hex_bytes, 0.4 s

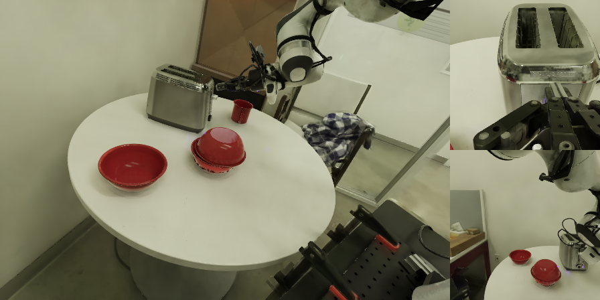R 45 274 796, -87 46 19, 21 0 98, 0. Camera 455, 13 56 82, 97 -23 0

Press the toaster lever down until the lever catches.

6718098AB8078047F9FE3
